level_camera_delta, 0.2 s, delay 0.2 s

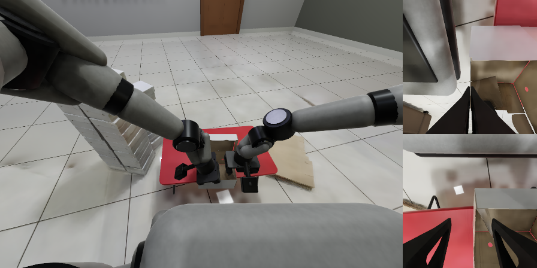R 134 473 266, -1 100 1, -100 -1 -1, 57. L 48 468 235, 35 94 -2, -1 2 100, 1. Base. Camera 542, 0 71 70, 100 0 0

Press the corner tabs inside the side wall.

R497500499500499499490 L497500502500500500499
